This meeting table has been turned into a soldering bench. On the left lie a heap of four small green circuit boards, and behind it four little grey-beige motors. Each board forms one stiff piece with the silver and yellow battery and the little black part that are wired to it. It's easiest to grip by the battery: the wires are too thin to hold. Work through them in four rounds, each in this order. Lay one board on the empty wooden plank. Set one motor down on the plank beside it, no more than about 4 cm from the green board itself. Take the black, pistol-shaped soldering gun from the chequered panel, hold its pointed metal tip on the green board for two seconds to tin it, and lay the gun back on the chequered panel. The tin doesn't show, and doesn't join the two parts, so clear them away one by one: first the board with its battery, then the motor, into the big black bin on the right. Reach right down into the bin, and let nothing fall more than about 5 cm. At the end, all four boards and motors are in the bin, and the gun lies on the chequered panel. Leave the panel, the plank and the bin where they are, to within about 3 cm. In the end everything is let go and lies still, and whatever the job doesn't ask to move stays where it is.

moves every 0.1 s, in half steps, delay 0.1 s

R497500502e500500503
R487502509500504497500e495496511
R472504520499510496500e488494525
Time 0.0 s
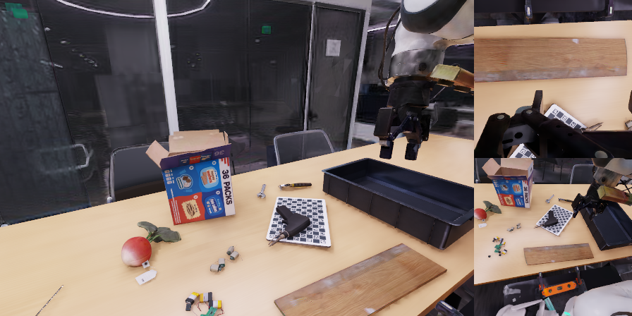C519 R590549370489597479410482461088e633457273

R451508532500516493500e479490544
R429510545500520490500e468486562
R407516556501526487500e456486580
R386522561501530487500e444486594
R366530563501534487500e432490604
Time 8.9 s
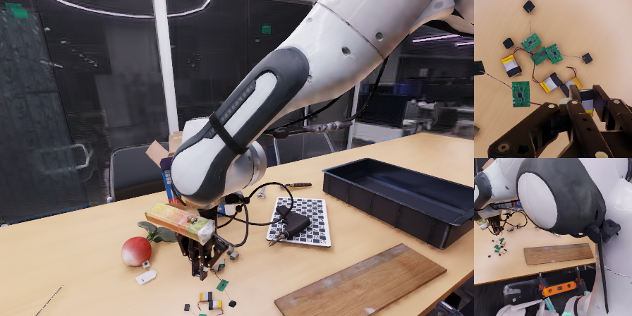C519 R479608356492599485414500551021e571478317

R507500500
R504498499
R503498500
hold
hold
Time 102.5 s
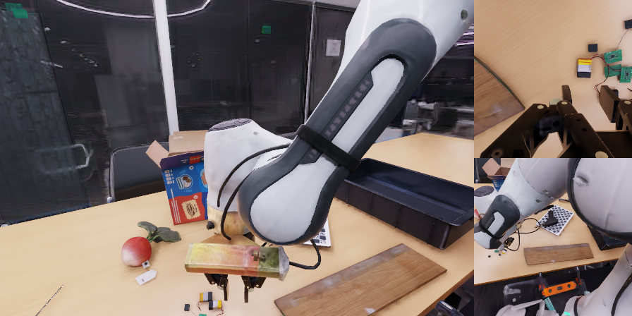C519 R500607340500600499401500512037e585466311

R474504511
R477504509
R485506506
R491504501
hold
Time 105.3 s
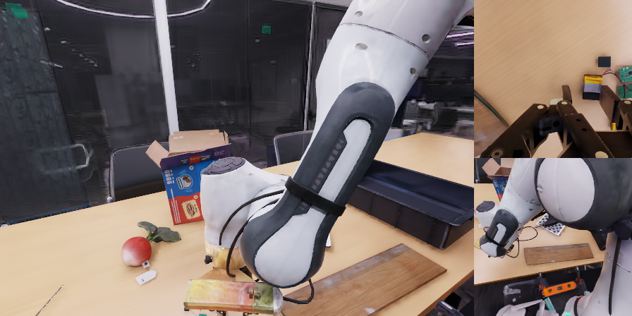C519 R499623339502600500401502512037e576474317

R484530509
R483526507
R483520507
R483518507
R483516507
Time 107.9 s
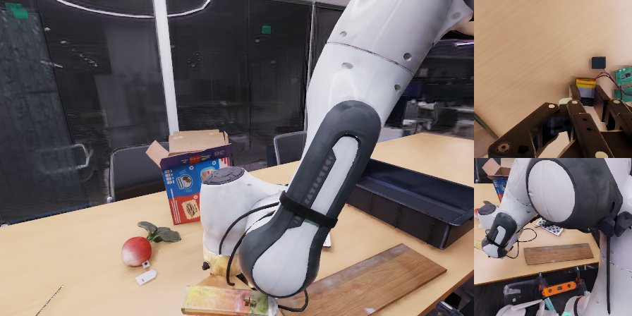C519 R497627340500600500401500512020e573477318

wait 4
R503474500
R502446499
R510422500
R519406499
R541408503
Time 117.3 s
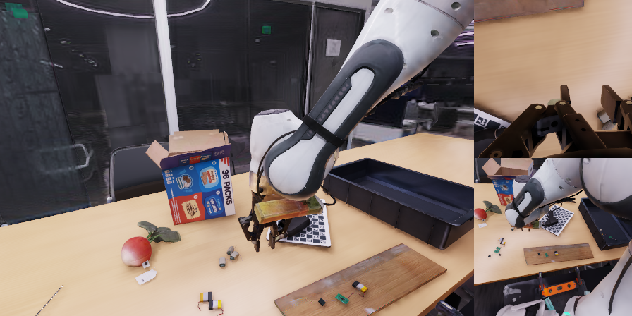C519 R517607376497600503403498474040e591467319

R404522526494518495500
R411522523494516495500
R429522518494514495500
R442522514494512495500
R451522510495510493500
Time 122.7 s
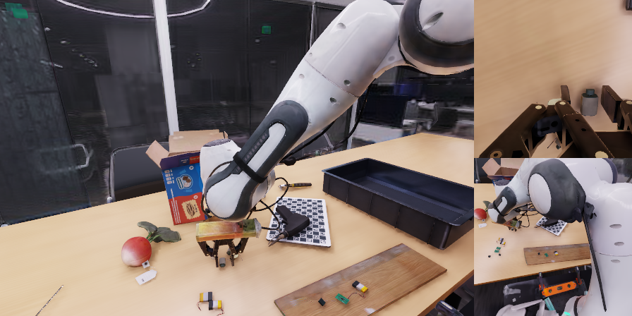C519 R492625382501600498400501493040e570488331

R491512509
R495506506
R498502504
hold
R502496499
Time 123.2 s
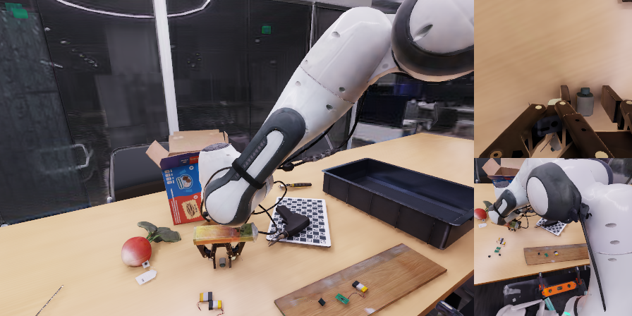C519 R490627383500600500400500494040e569490332

R502496499
R503496498
R503496498
R503496498
R503498498
R503498498
R503496498
R503498498500500500460
R503498498500500500460
R503498498500500500462
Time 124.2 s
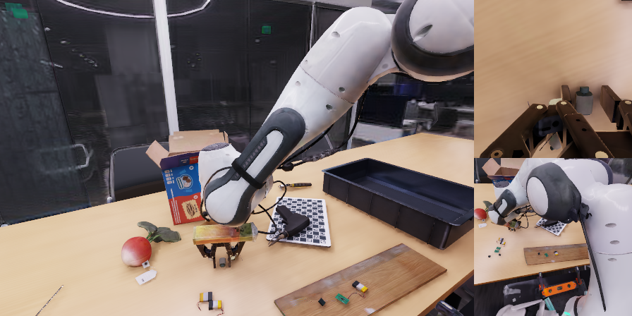C519 R490627383500600500400500494033e569490332

R503498498500500500472
R503498498500500500481
R503498498500500500482
R503498498500500500482
R503498498500500500482
R503498498
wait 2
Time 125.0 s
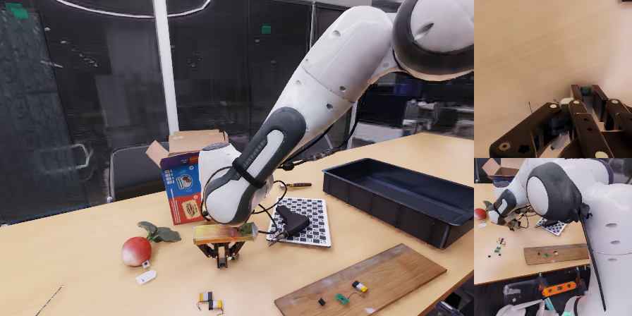C519 R490627383500600500400500494018e569490332

hold
R500472500
R502446499
R519428489
R542420476
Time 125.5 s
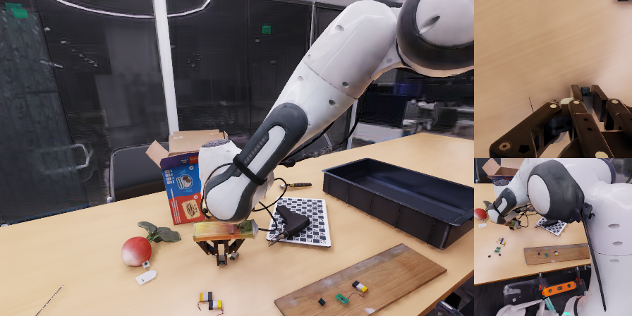C519 R490624383499600501400499494018e570488330

R568434457494500499490
R585448447494500499490
R595464440493500500490
R594472439492500503490
R590480437493500505490
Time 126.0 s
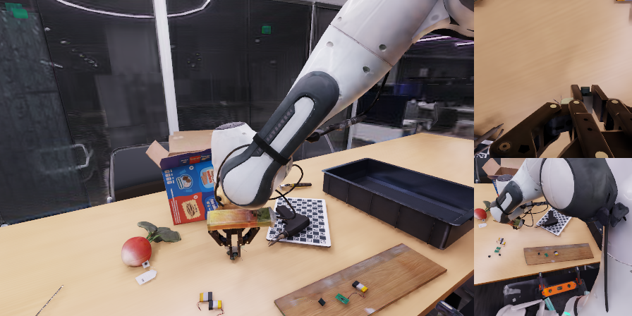C519 R503614377501600501400501495018e579476324

R588482438495498506490
R587484439496498508490
R585486440497496507490
R585486443497496507490
R583484444497496507490
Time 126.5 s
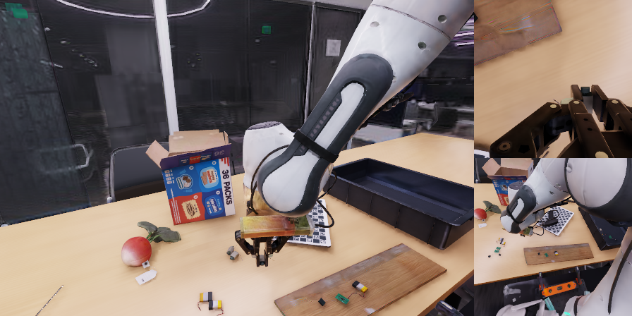C519 R518613368500600500400500495018e588468318

R581484445497498507490
R581482448497498507490
R579484449499498506490
R579484452499496506490
R579486452500496507490
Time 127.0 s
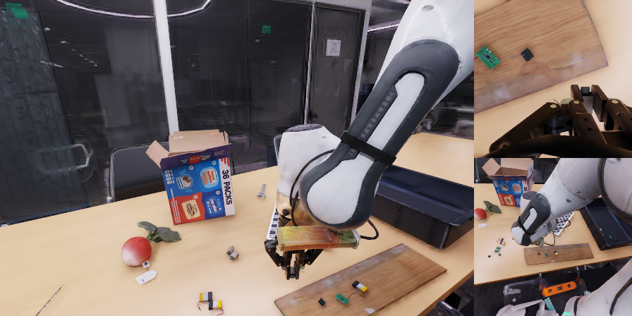C519 R534613357499600499400499496018e596461311

R577488453500496507490
R578492455500496507490
R576496459502496506490
R550494474502496506490
R541504481502496506490
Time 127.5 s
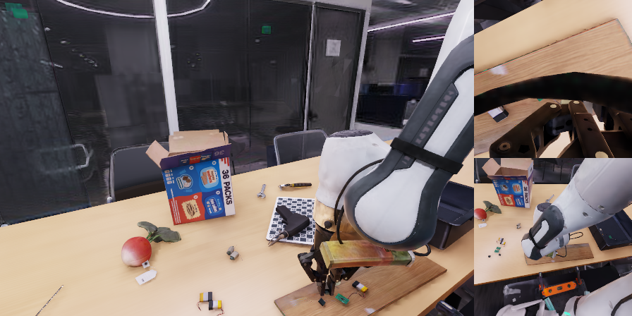C519 R550614347497600498400497495018e603458304

R531510485502498506490
R526516489
R517512496
R502516503
R490520510
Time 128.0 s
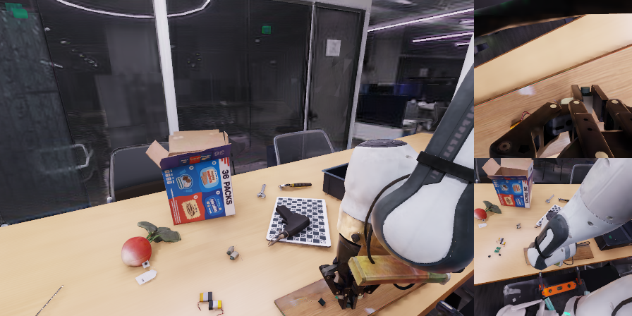C519 R559617342496600498400496496018e605457302

R485524513
R483526514
R483528514
R482526515
R482526515
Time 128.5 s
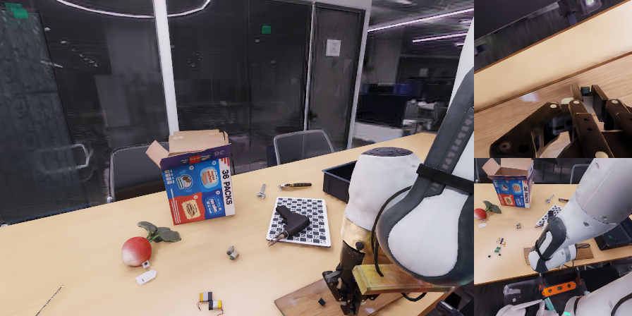C519 R560621342496600499400496496018e602458305

R480524517
R478518518
R477512519
R476508522
R476504522
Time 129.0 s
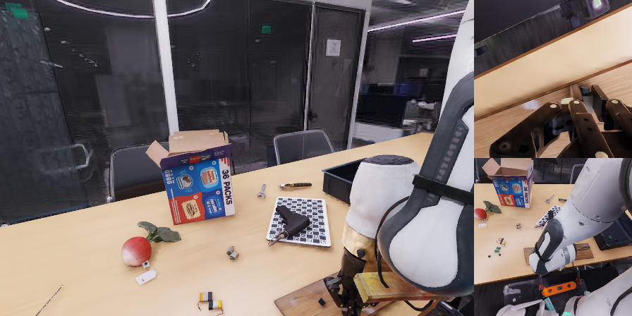C519 R560623341496600499400496496018e599459308

R479504519
R486504512
R493504505
hold
hold
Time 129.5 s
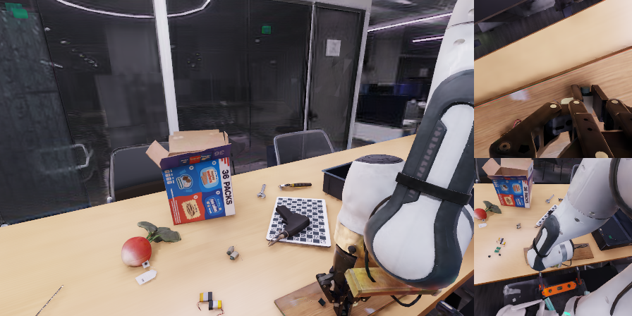C519 R557624344494600498400494494018e598461310

R502498496
R502496499
R502496499
R502496499
R502496499
R502496499
R502496499
R502496499
R502496499500500500515
R502496499500500500515
R503496498500500500515
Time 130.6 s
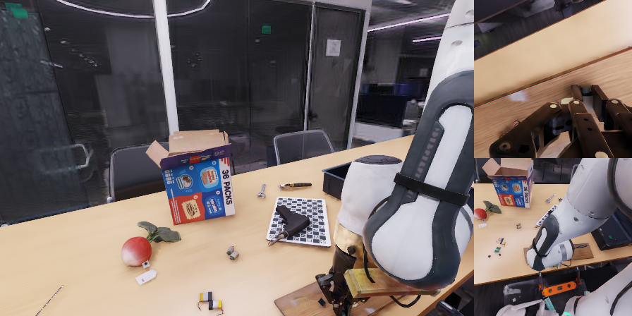C519 R557624344494600498400494494021e598461310

R503496498500500500509
R506470498
R507446500
R505428521499496498500
R503418542500492497500
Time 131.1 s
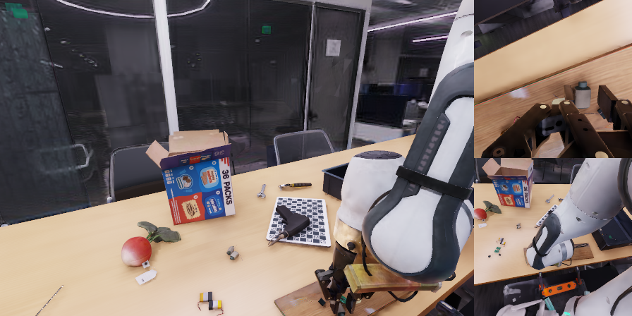C519 R557621344495600498400495495033e600459308

R500430566502490496500
R495446587501488494500
R494466599501488494500
R493482608498488494500
R489496610498490494500
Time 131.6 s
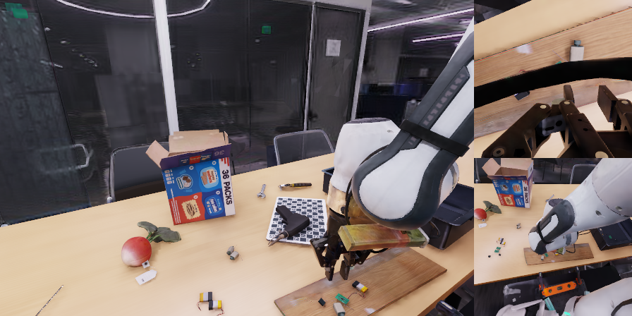C519 R556609355496600499401496490033e608456300

R486506612497490492500
R483514612497490492500
R485520614495490493500
R483524615495488493500
R484526616497488492500
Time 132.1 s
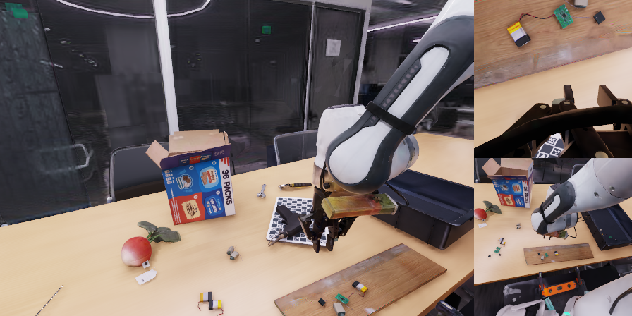C519 R555605373498600499401497485033e606458307

R485526618496488491500
R485528618498488490500
R485528618498486490500
R485530618499486491500
R487530617497488492500
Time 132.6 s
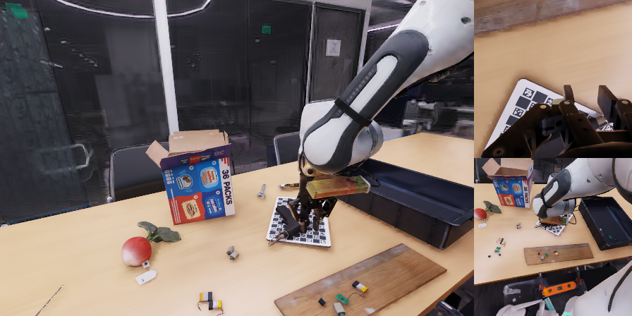C519 R552604391500600498402500479033e602462318

R488532618496488491500
R489532620498488490500
R488534621498488490500
R488536621498486490500
R489536620498486490500
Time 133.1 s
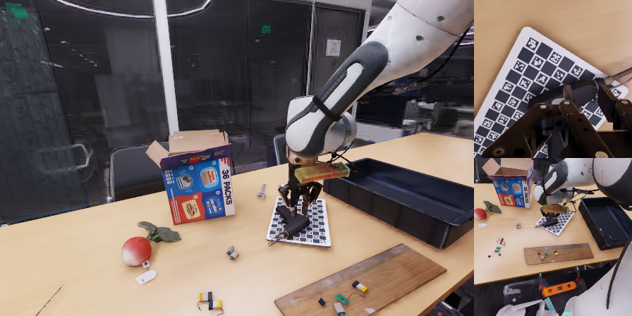C519 R549603409503600498404502474033e598468328

R493538591499490491500
R494540585499492491500
R495540577499492491500
R495538577499490491500
R498536563499492491500
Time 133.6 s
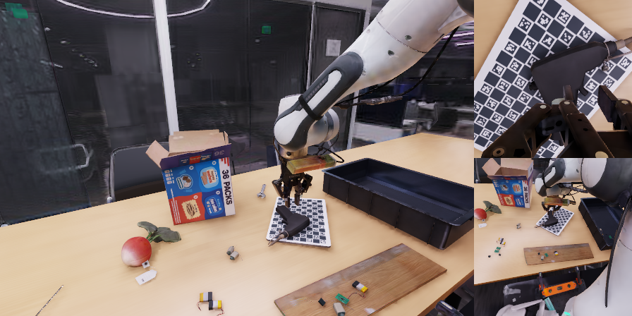C519 R547603424505600497405503469033e595475337

R500538556500494493500
R501538550501494492500
R503538547501494492500
R504538544499494491500
R504538541499494491500
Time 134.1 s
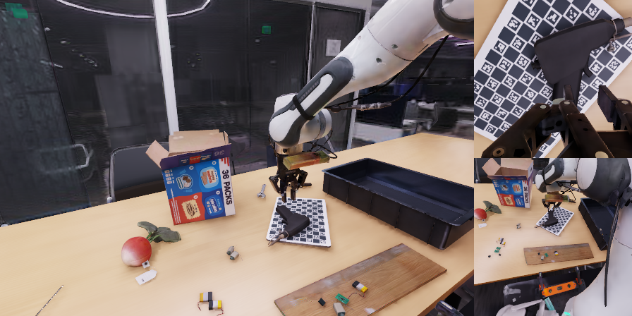C519 R546603431505600497406504467033e594479340

R503540539499494491500
R505540538500494493500
R505540538500494493500
R507540531500496493500
R507540524500496493500
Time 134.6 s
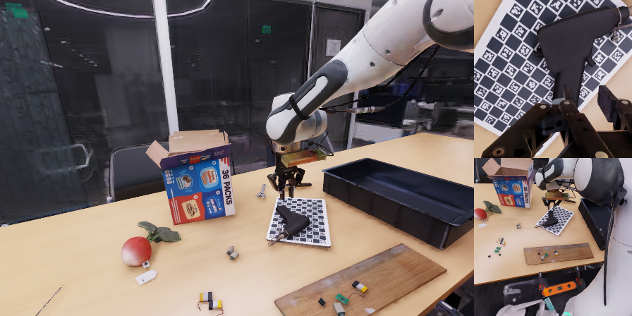C519 R545603435506600497406504465033e593482343

R508540519500496493500
R508540514500496493500
R508538514500498493500
R508538514500498493500
R506536513500498493500
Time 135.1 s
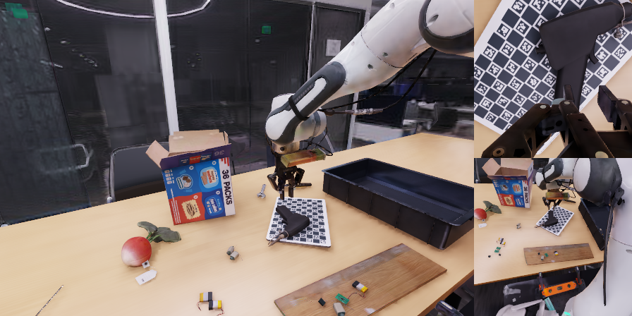C519 R546604436506600497407505465033e593483344

R504528509
R499514506
R497502502
R496492501
R498490497
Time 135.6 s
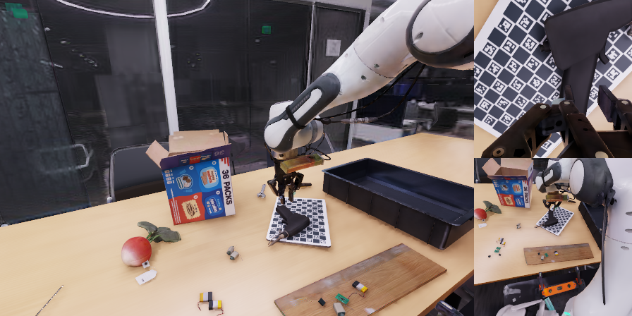C519 R547609438509600497407507464033e591487346

R501492494
R504496495
R505496494
R504496495
R503496493
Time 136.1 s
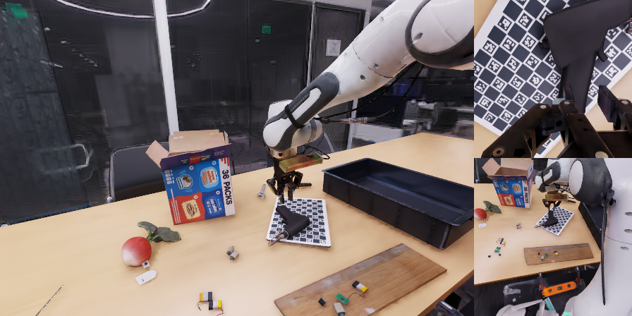C519 R546608438509600497407508464033e591487346

R503496493
R503498493
R503498493
R503500493
R501502494
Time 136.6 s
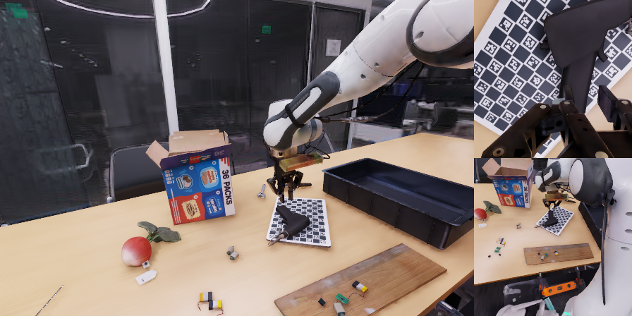C519 R546608438510600497407508464033e591486346

hold
hold
hold
hold
hold
R498528501501500502540
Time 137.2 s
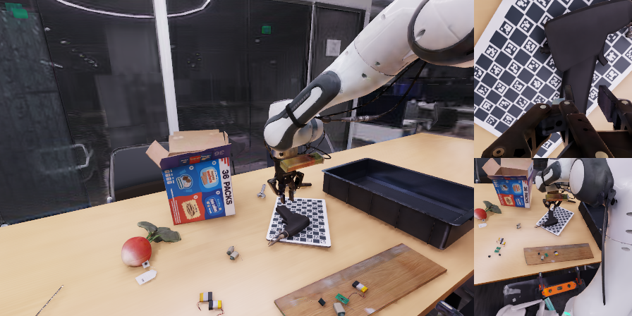C519 R547608437510599497407508464033e591486345

R501550502501500502540
R500554503501500502540
R500562507501500502536
R500562510503500500527
R499558513503500500518
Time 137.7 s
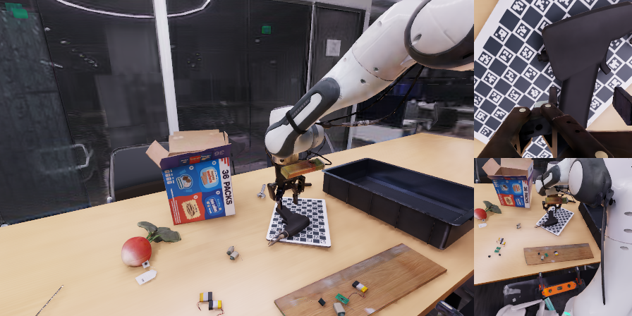C519 R547613435510599496407508464067e591487346

R500552514503500500509
R502544516
R500536517
R500532517
R500530517
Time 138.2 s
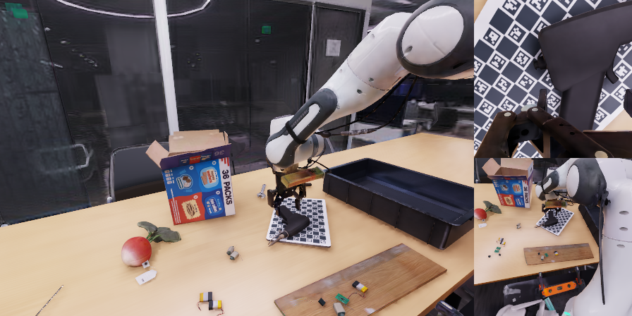C519 R548620435510599496407508464081e590490348

R500532517
R500534517
R500530517
R500526517
R498520518
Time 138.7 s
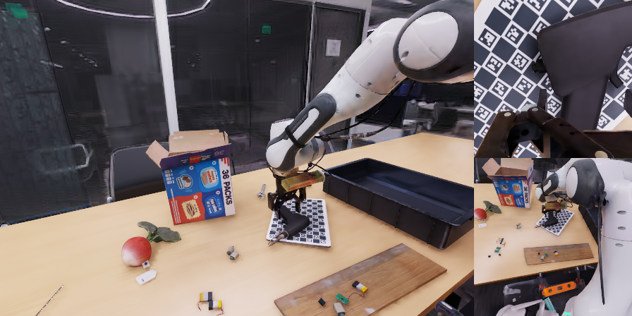C519 R548623434510599496407508464081e589492349

R498516518
R498514518
R498514518
R497514517
R498510514
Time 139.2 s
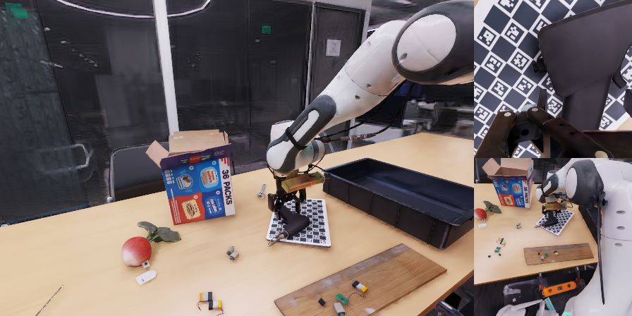C519 R548624435510599497407508464081e589492349

R496506512
R497502507
R498498504
hold
hold
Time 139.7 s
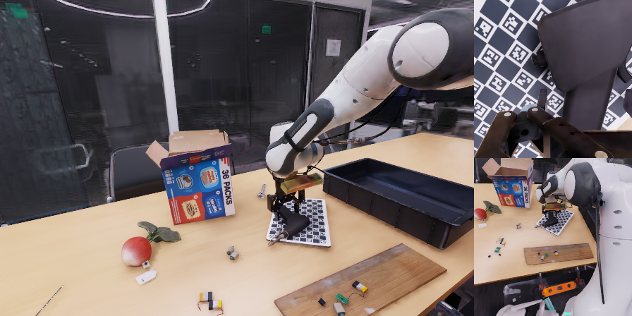C519 R548625437509600497407508464081e589494350

R502498496
R502498496
R502498496
R502498496
R502498496
R502498496
R502500496
R502498496500500500460
R502498496500500500460
R502500496500500500460
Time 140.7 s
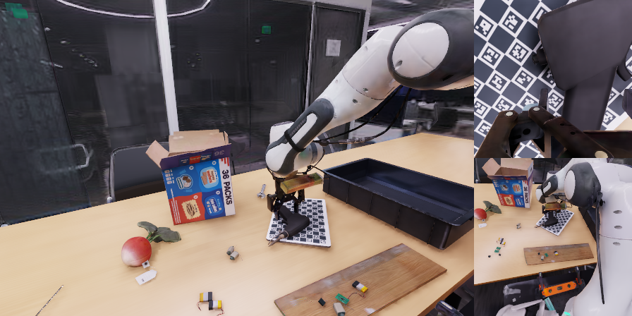C519 R548625437509600498407508464074e589494351

R502500496500500500460
R502500496500500500460
R502500496500500500460
R502500496500500500460
R502500496500500500460
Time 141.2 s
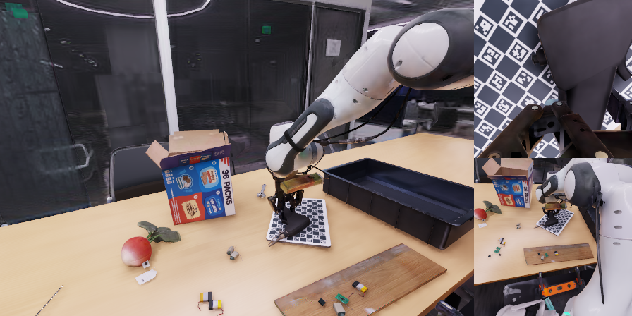C519 R548625437509600498407508464045e589494351

R502500496500500500460
R502500496
R502500496
R502500496
R502500496
R500472497
R500444497
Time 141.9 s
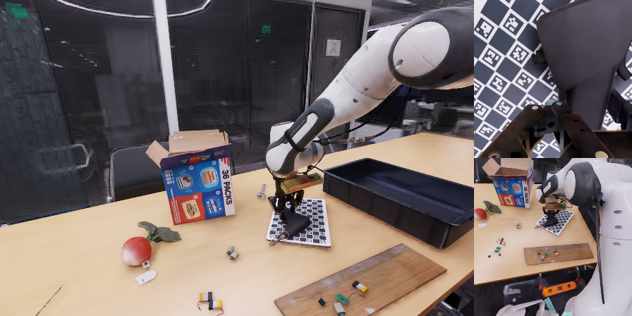C519 R548625437510600497407508464045e589493350

R506418491
R511394485
R523390467503500498490
R533394453508500494490
R544410437513500491490
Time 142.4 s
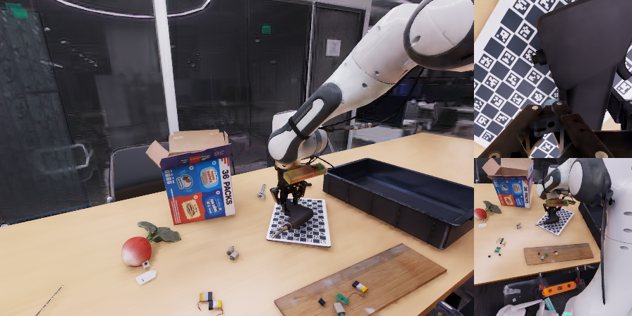C519 R550614435510599499407509464045e591486345

R549424427516500488490
R548436422519498489490
R547444421520498491490
R550450421520498493490
R551454423521498495490
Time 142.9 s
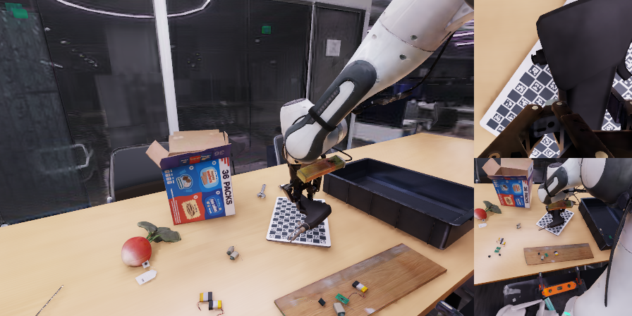C519 R561604420520598508409521465045e596471331

R552456424521500495490
R550456425521500495490
R546456426521498495490
R544456430521498495490
R527460454516498498490
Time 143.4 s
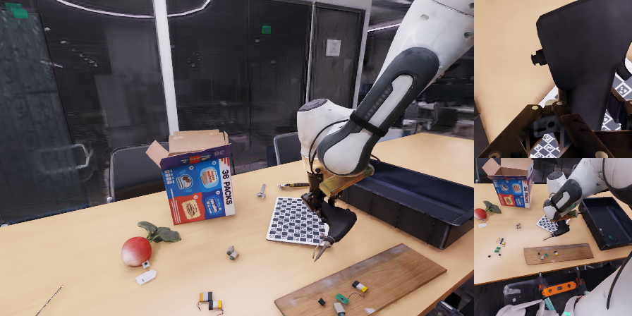C519 R571602406526595517411530466045e602463319

R522460462516500501490
R518462473516500501490
R517464478516498501490
R510466486513498501490
R504466492511498502490
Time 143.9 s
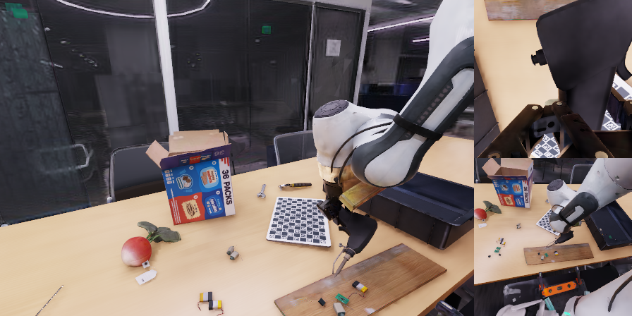C519 R579600394530593523412536468045e608458310

R502466499511500502490
R500466503511500502490
R499468506511500502490
R497468507511500502490
R497468510508498501490
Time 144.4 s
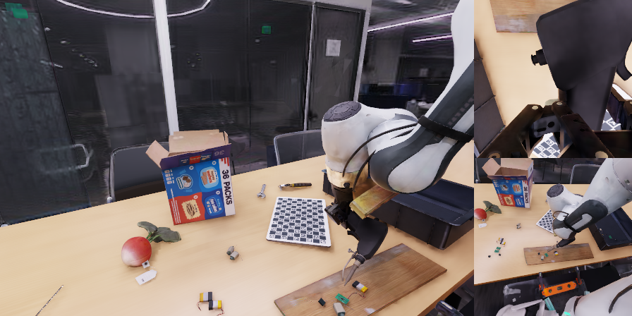C519 R582599390531592526413538469045e611457306

R497466510508498501490
R494468516508500501490
R492468520508500501490
R490470524507500503490
R487470526507500503490
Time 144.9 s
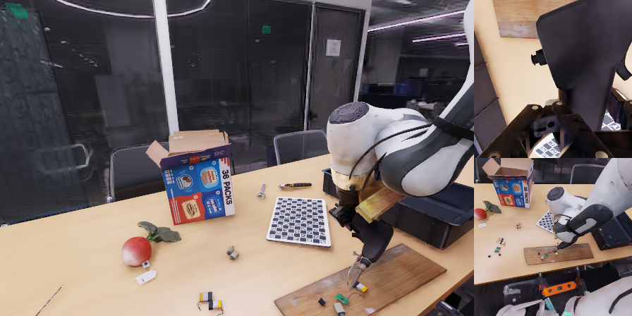C519 R583598388531591527413539469045e613456304

R488470528507500503490
R488470528507500503490
R487474526
R491480521
R494490516
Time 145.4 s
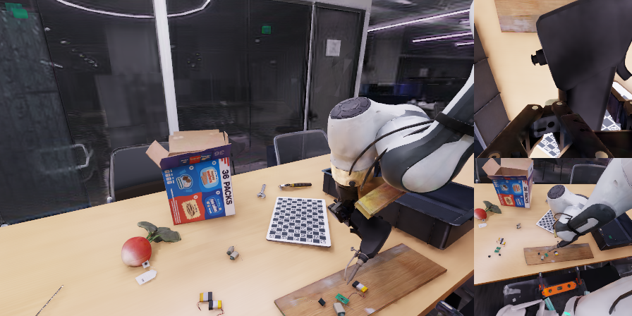C519 R582596389530591530412538470045e614456302

R499498508
R502502503
R503504500
R503506500
R501504502
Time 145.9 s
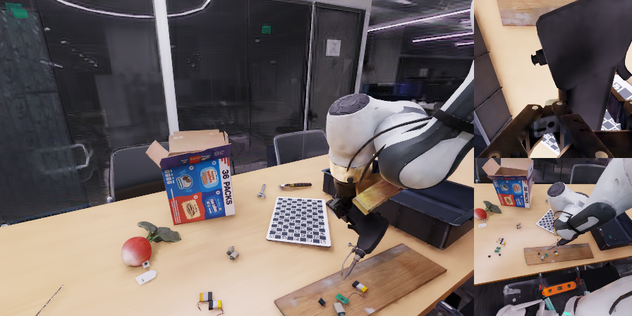C519 R581594391530591531412538471045e614456302

R501504502
R498504501
R498504501
hold
hold
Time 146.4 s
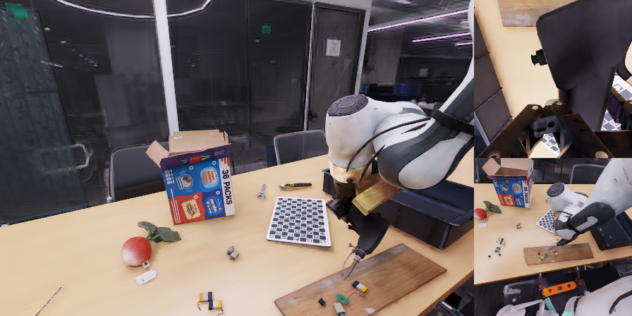C519 R581595391530590530413539471045e614456303

hold
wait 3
R497518500
R497534500
R496546501
R494544502
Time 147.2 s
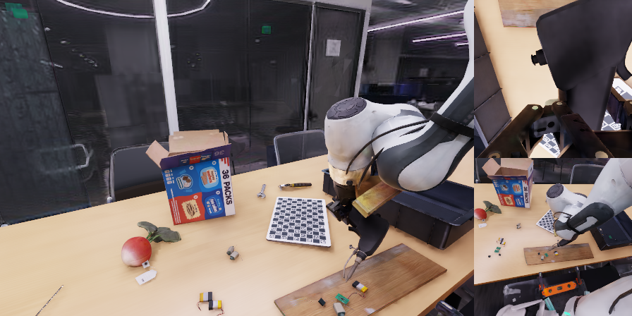C519 R582596391531590530414540470045e612456304

R491542504
R492536506
R492532506502502506490
R493530505502502506490
R495526503502504506490
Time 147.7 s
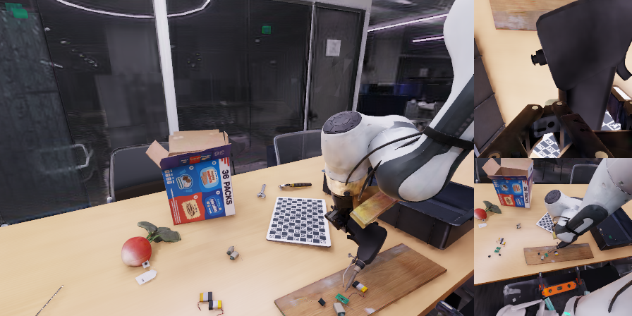C519 R581603391532590530414541469045e608458309

R497526502502504506490
R497524502502504506490
R497522502502502506490
R497516502502502506490
R497512502500504507490
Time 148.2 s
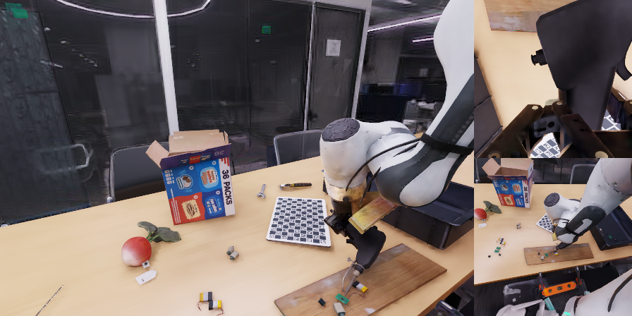C519 R582606391532590530415541469045e607459311

R496508501500504507490
R496506501500504507490
R494506499500504507490
R497506500502504506490
R499506498
